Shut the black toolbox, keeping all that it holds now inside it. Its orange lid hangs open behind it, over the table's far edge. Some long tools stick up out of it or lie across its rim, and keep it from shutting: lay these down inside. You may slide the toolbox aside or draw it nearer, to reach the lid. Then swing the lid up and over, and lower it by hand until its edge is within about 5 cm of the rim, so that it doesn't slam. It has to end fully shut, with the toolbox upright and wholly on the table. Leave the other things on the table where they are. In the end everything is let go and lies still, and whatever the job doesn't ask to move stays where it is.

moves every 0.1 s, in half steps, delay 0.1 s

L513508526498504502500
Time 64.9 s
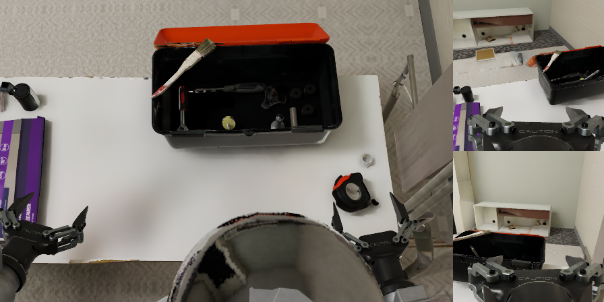C569 R564741319485528595599497517101e586685165 L433740317523558579597498474101e408669173

L527514551494508503500
L522508537496506504500
L520510534496506504490
L531518550494510503490
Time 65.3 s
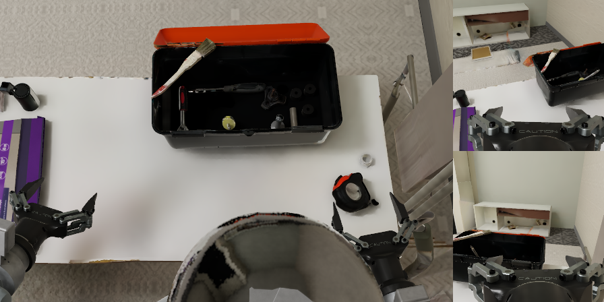C569 R564741319485528595599497517101e586685165 L437743325524561575595499470099e398674185

L534516562495512506493e418506610
L520514536496506504500e439484580
L520514536496506504493
L529518551494508503493
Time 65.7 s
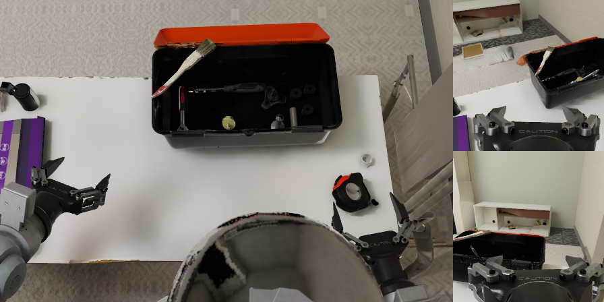C569 R564741319485528595599497517101e586685165 L443745335527564572594500465090e385674203

L532518560491510507495e435466640
L518516536493508505500e453452604
L516516536495508506494
L527520549494508503494
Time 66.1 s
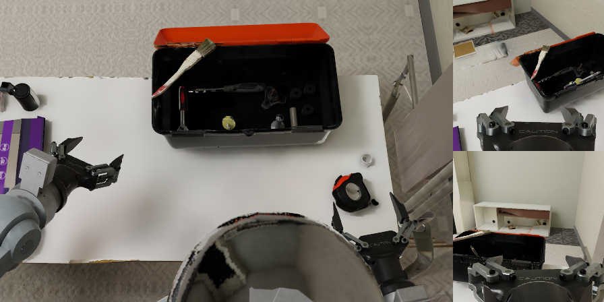C569 R564741319485528595599497517101e586685165 L448747345529568568591501459085e377671222

L526520559493510507495e507562569
L518522534494506503500
L524516539494506501493
L527518551491508505494
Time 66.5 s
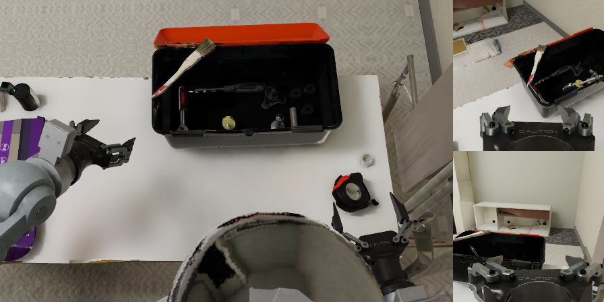C569 R564741319485528595599497517101e586685165 L453751354530572563589503454079e377679236

L533516564496508504495e515534584
L520516540496504502500e499494564
L514518538494504503493
L523520551493508505494
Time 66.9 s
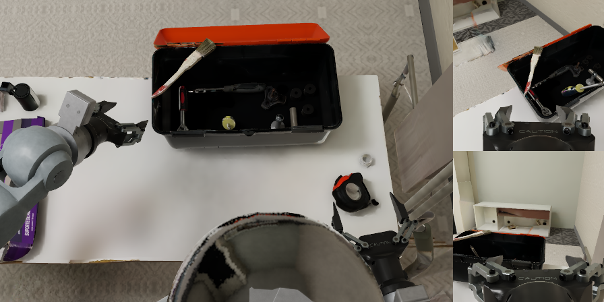C569 R564741319485528595599497517101e586685165 L459753364532575558586503449073e380686250

L530520560493510505500
L518520534493506505500e507474569
L518520538493506505493e511474568
L525522551493508505493
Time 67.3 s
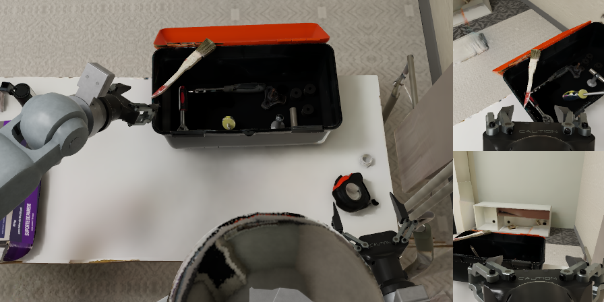C569 R564741319485528595599497517101e586685165 L464756374532578553583504444067e382682267

L529520563493508505495
L516518538494506503500
L516516540494506503494
L523522551493508505494e536472574
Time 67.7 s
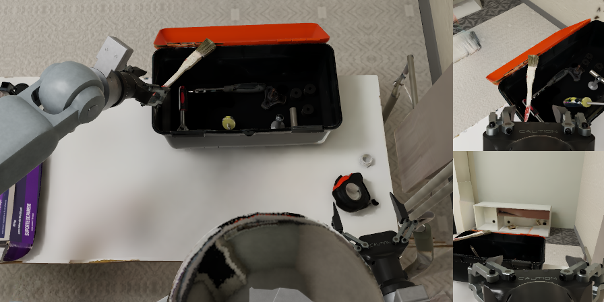C569 R564741319485528595599497517101e586685165 L470760385533582547579503439060e388678283

L530516560495508506495
L514516542496504504500
L509520531496502504500e528482543
L509522529e526476541
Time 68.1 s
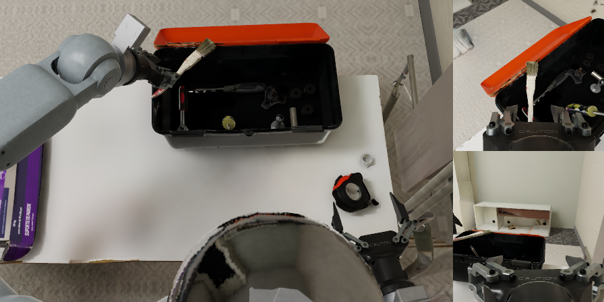C569 R564741319485528595599497517101e586685165 L475762393534584544576503435056e394675294

L514520524498502502500
L508520517
L506514519500502502500
L506510515e517472526
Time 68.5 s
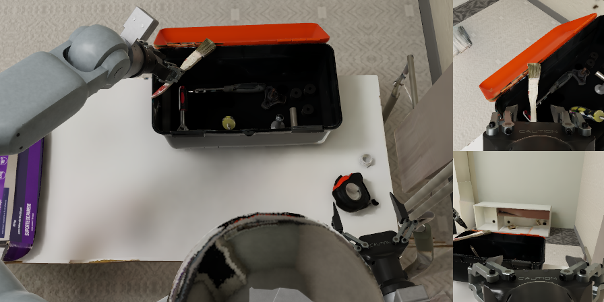C569 R564741319485528595599497517101e586685165 L477766398533585542575503434056e399672300

L507508511e515462528
L501508510
L503512508498502502500
L505508511
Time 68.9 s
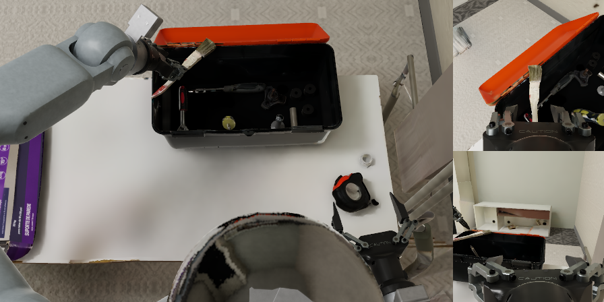C569 R564741319485528595599497517101e586685165 L479768400533585541575503434056e402668304

L505504511e516474520
L502502504e510474515
hold
hold
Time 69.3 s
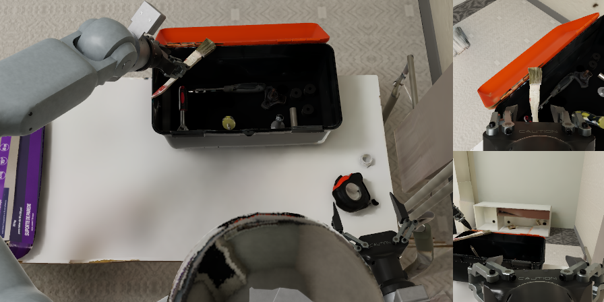C569 R564741319485528595599497517101e586685165 L479769401533585541574503433056e404666307

hold
hold
L509520511
L520540522
L524554523498502500490
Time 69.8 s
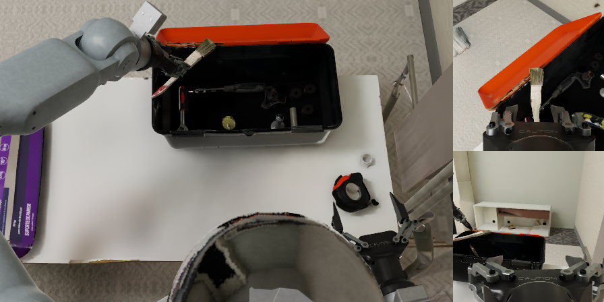C569 R564741319485528595599497517101e586685165 L482772403533585541574503433056e407667309

L518550524500502500490e543514529
L506534519500500502493e532502522
L501520510
L503510510
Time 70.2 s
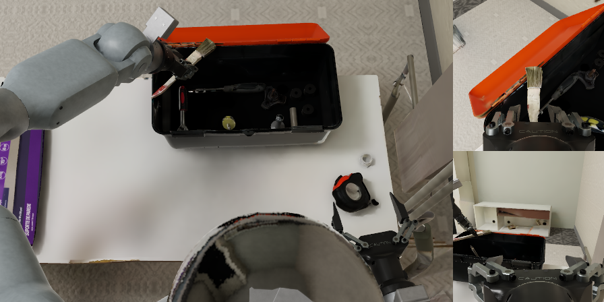C569 R564741319485528595599497517101e586685165 L484780406533585540574503433046e413670313

L504508504500500498460
L504506498500500498460
L500502500500500500466
L500500498500500500481e504492504
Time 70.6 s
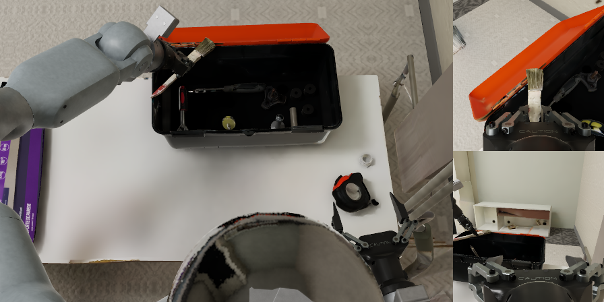C569 R564741319485528595599497517101e586685165 L485781408534585541574503433020e415670314

L500500498500500500481
L502502498500500502481
L502486498
L502470496
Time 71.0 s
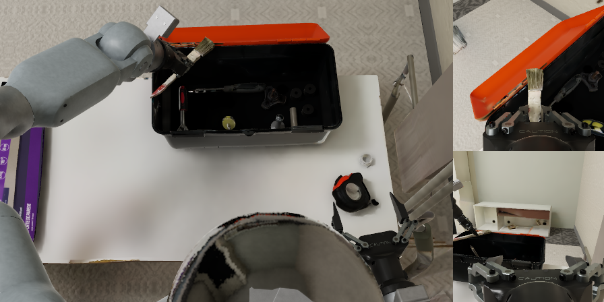C569 R564741319485528595599497517101e586685165 L485781407533585541574503433020e415669314

L498458502
L498456502
L498474502
L498490502e502482504
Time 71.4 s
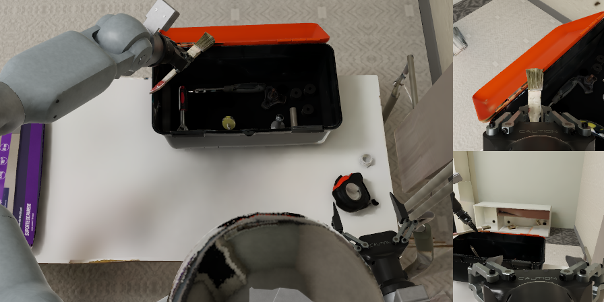C569 R564741319485528595599497517101e586685165 L485774407533585541574503433020e413666313

Le502486504
hold
hold
hold
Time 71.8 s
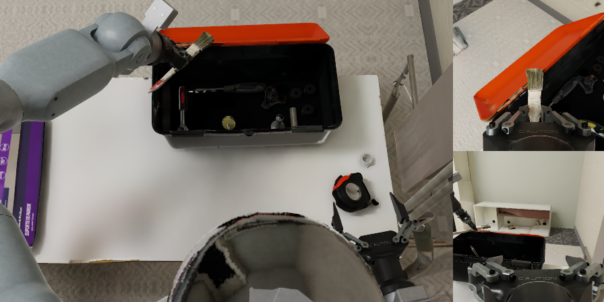C569 R564741319485528595599497517101e586685165 L484773407533585540574503433020e413664314

hold
hold
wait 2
L513502495502510500490
L525502491502520502490
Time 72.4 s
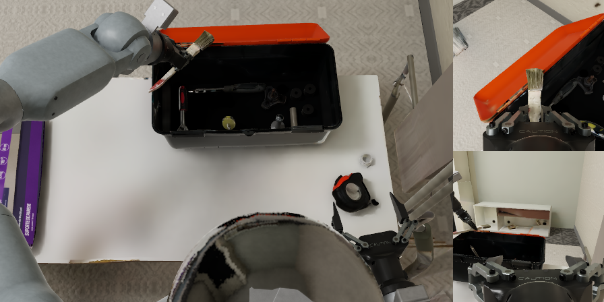C569 R564741319485528595599497517101e586685165 L485773407534585540573503432020e413664314

L536504488503528506490
L539502490505532507490
L542506484503534506490
L540506486503534506490
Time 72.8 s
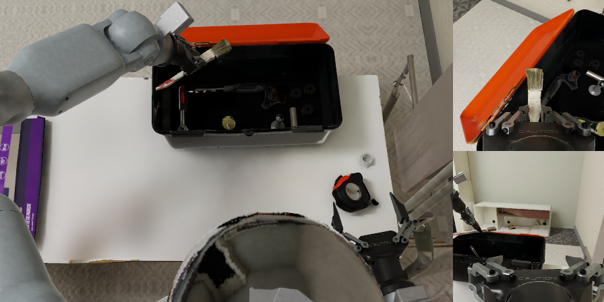C569 R564741319485528595599497517101e586685165 L494774403540586533554508416020e418662317

L541510488505534507490
L537514490505534507490
L531536489503534506490
L527554495505534507490
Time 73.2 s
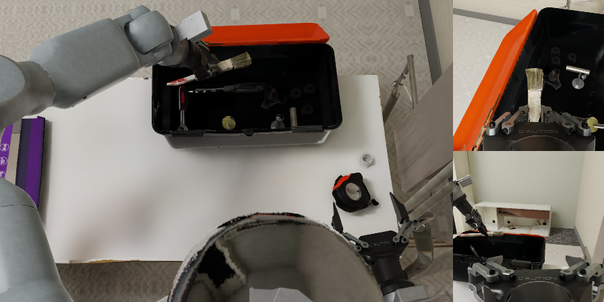C569 R564741319485528595599497517101e586685165 L503776401544586526532512406020e425662321

L513572495503528506490
L502574498501520506490
L495574506503516506490
L495542506502510504490
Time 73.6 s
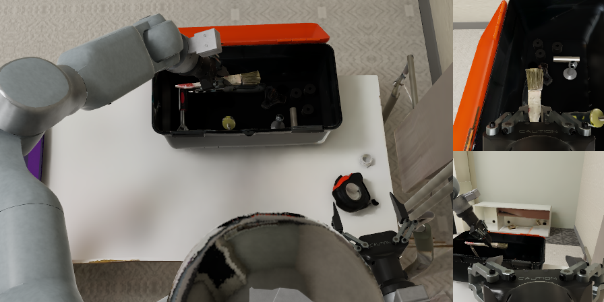C569 R564741319485528595599497517101e586685165 L507790399545587519512516402020e435669323

L494544503500508502490e521546494
L495554508502510502490e529560489
L498566498500508502490
L499538506502504502490
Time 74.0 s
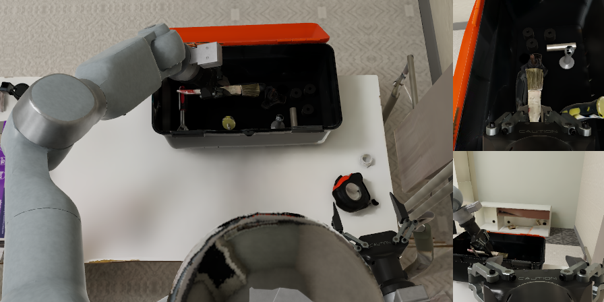C569 R564741319485528595599497517101e586685165 L508803398546588515503516401020e443680322

L491528511
L492530503
L494534497
L496526502
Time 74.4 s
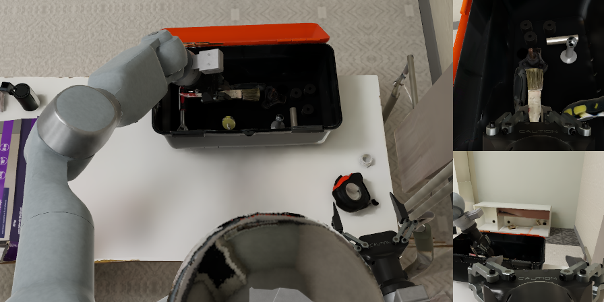C569 R564741319485528595599497517101e586685165 L508807399545588516503517401020e448686321

L494518503
L492516501
L494516501e507522491
L496516498e509524489
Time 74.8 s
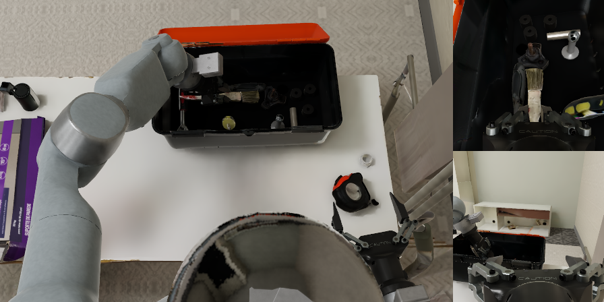C569 R564741319485528595599497517101e586685165 L507811399545588516502517401020e451689320

L500512502
L498512502
L498508500500500500517
L496504500500500500517
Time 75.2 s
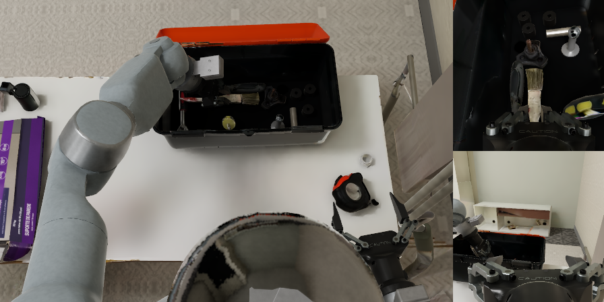C569 R564741319485528595599497517101e586685165 L508813399545588516502517401021e453693318

L494502499500500500514
L496502498
L496502498
L494502499
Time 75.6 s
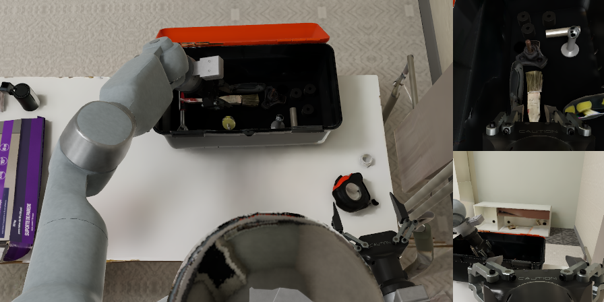C569 R564741319485528595599497517101e586685165 L508813399545588516502517401035e453693318

L494502499
hold
hold
hold
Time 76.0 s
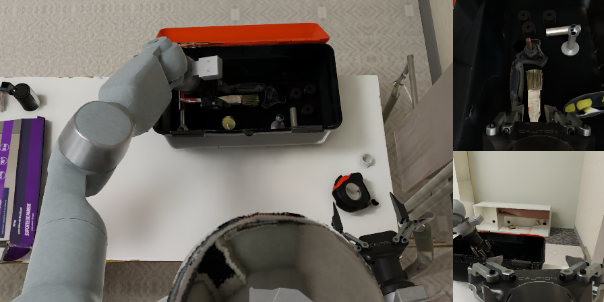C569 R564741319485528595599497517101e586685165 L507813399545588516502517401035e452692318

hold
L498488498494492499500
L494474497490484497500
L496458500487474495500
L497454494485468494500
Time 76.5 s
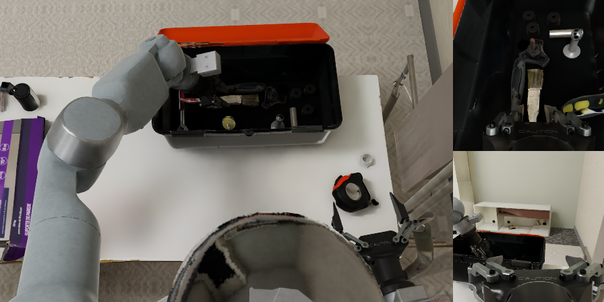C569 R564741319485528595599497517101e586685165 L505810399544588516515510402035e447689319

L503454488485470494500
L503458486484468496500
L503462486486466499500
L504462484488468499500e453492487
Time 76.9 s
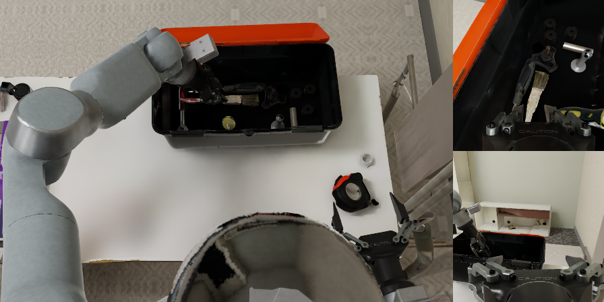C569 R564741319485528595599497517101e586685165 L503802397541590517540499408035e436684319

L506466483488468499500e457498485
L506470483490466499500
L506476481490466501500
L506478479490466501500
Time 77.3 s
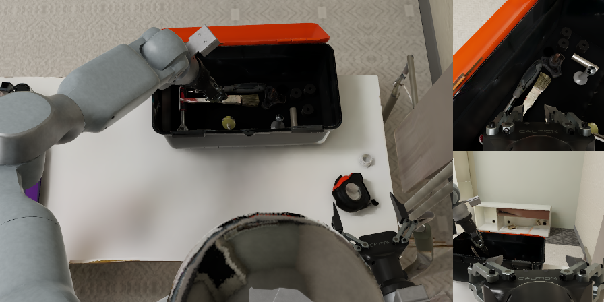C569 R564741319485528595599497517101e586685165 L502796395535592520563493423035e428683317

L508478479492466499500
L506482479492466499500e489466509
L500486480492466503500e495470510
L500488482492466503500
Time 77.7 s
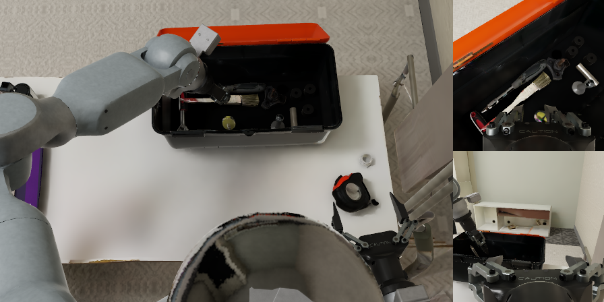C569 R564741319485528595599497517101e586685165 L503792391530593523580489441035e425682316

L502490480490466499505
L502492482490466497505
L502494482490466497506e500490504
L504494482488466497500e503480510
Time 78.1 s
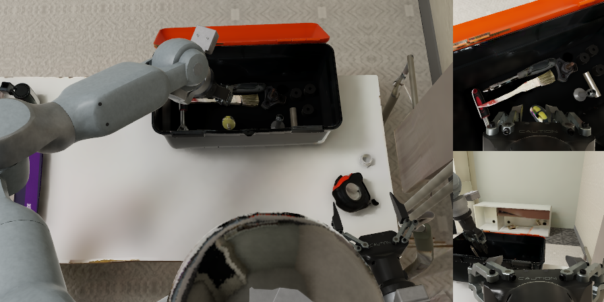C569 R564741319485528595599497517101e586685165 L502791388524594523593485465039e424683314

L499492486488468497500
L506496485487468495500
L503498486483468494505
L501498490483468494505e508496505
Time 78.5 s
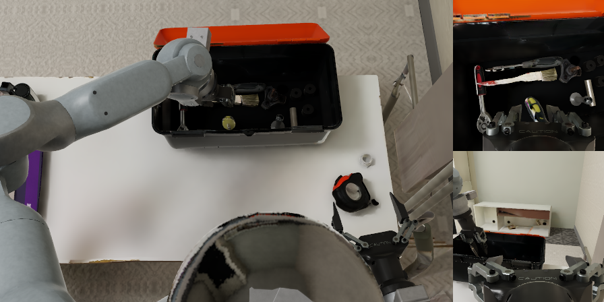C569 R564741319485528595599497517101e586685165 L502790384521596518598480491043e424682315

L501496492483468492505e508494505
L497498492481470492500
L496498496479470492500
L498498496477472491500
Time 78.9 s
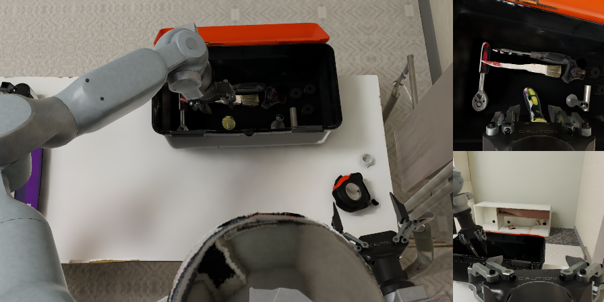C569 R564741319485528595599497517101e586685165 L502790381524597508595475520048e425683315

L500498496475474491505
L498498496475474491505e519542490
L496500498475474491505e524552486
L500498496471474489500
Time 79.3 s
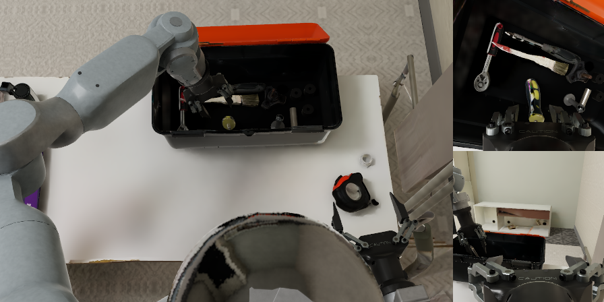C569 R564741319485528595599497517101e586685165 L502789379529596496588475540052e428687315

L502496504485486494500
L499500506
hold
hold
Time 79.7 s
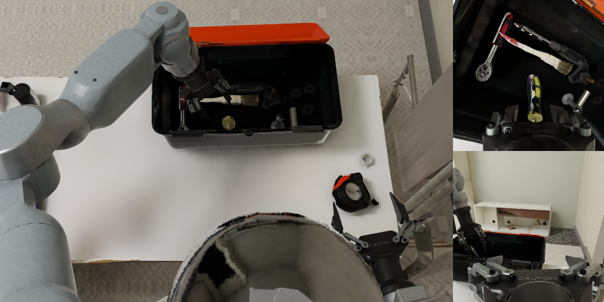C569 R564741319485528595599497517101e586685165 L501789379533594490584476549054e432692314

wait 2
L512520497
L521540494
L524554486496500500491e542548486
L517550492498498500492e542552482
L515532496498498498494
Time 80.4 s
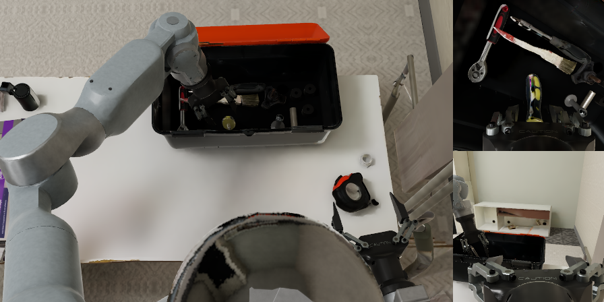C569 R564741319485528595599497517101e586685165 L506799377533594489584476549047e437697313

L506518501
L506514503
L502508500500498500460e511516491
L500504498500500500460e505516490
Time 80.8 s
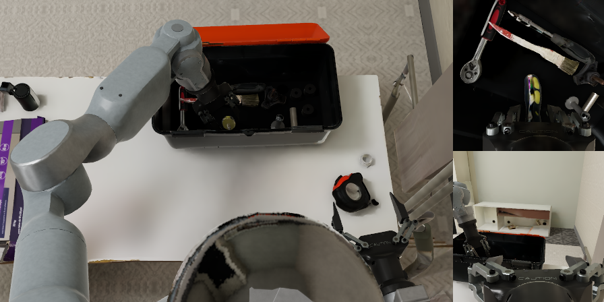C569 R564741319485528595599497517101e586685165 L507801378533594489584476549040e440700312

L502500498500500498466
L502498500500500500473
L502498500500500500473
L500498500500500500473
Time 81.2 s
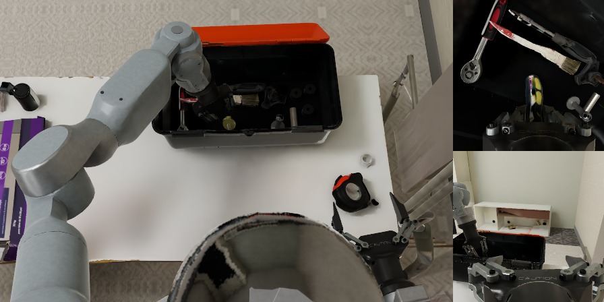C569 R564741319485528595599497517101e586685165 L507802377533594489584476549028e441701311

L499486508
L496474516
L496466522
L494466519
L495480512e504502500
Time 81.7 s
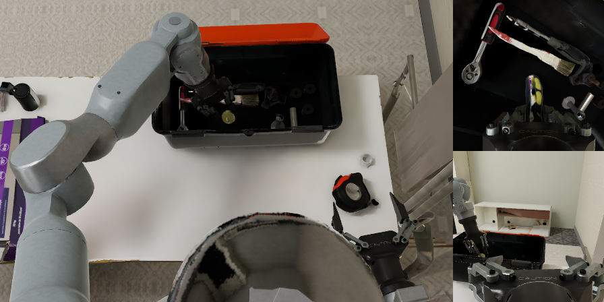C569 R564741319485528595599497517101e586685165 L506797380533594489584476549028e441700312

L497492508e506508497
hold
hold
hold
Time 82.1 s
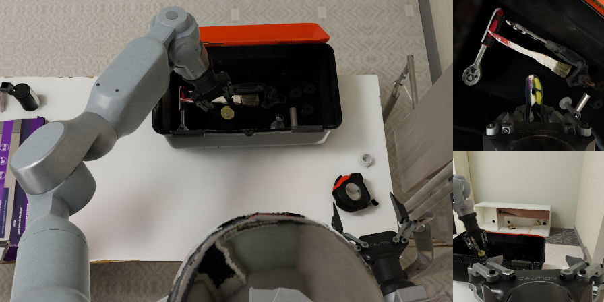C569 R564741319485528595599497517101e586685165 L506795381534594490583476549028e441700311

hold
L500496504508504501490
L503492508516510502490
L505488511524516503490
L509484511530520503490
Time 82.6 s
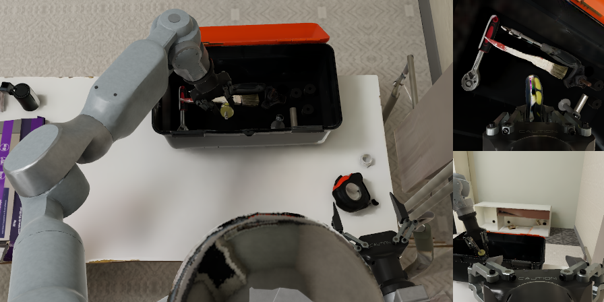C569 R564741319485528595599497517101e586685165 L506794383532595498587472541028e437700310

L511482511530524503490
L513482509528524503490
L509482509528526503490e464476502
L507484509526528503490e463468506
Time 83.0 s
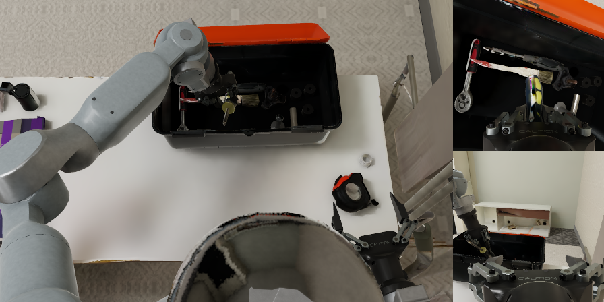C569 R564741319485528595599497517101e586685165 L508791386530595511592468522028e431700308

L501482512524528505490
L505484509522530502490
L503486508520532500490
L501486508518532500490e476454516
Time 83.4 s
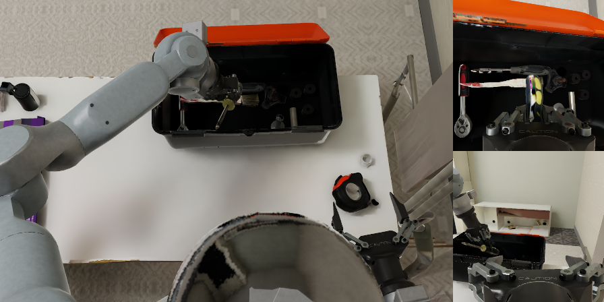C569 R564741319485528595599497517101e586685165 L509788388533592521594468491028e425693309

L499486508516532500490e480446520
L495490508516534502490
L496498502512534499490
L496498504510534497490
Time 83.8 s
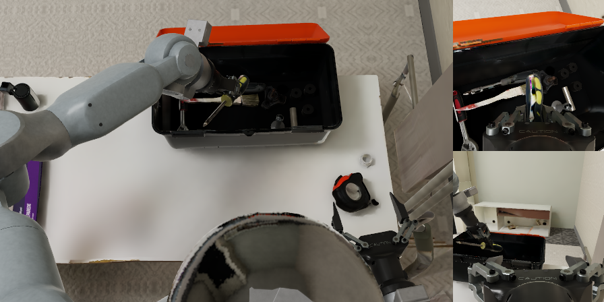C569 R564741319485528595599497517101e586685165 L510785389539589523589469467028e422686312

L491502505511534495490e500452520
L492506503509534495490e505450525
L488514503510534497490
L496514502509534493490
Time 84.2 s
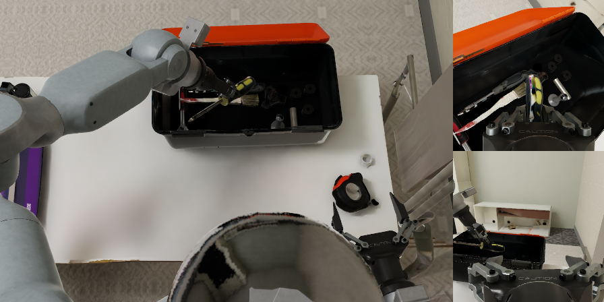C569 R564741319485528595599497517101e586685165 L510786389549585517574469440028e423679315

L496520502509534493490
L495522508513532493490e528490517
L498526502515532492490e529500513
L496532500515532494490
